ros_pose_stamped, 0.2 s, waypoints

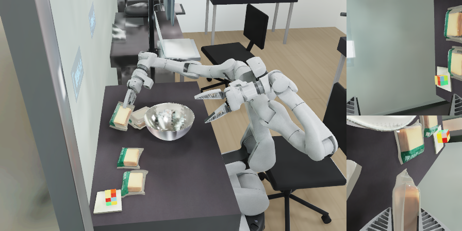R 649 -163 148, 41 73 -55, 27 48 83, 31. L 308 282 404, 93 -1 -36, -36 3 -93, 119. Camera 565 1507 1223, -9 -82 -56, -99 11 0
right_pose: {position: {x: 0.6488, y: -0.1635, z: 0.1483}, orientation: {x: 0.220, y: 0.853, z: 0.458, w: 0.119}}
right_gripper: {position: 0.0315}
left_pose: {position: {x: 0.3081, y: 0.2824, z: 0.4038}, orientation: {x: -0.574, y: 0.594, z: -0.395, w: 0.402}}
left_gripper: {position: 0.1187}

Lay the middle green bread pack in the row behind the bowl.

right_pose: {position: {x: 0.6508, y: -0.1152, z: 0.1352}, orientation: {x: 0.170, y: 0.886, z: 0.423, w: 0.084}}
right_gripper: {position: 0.0306}
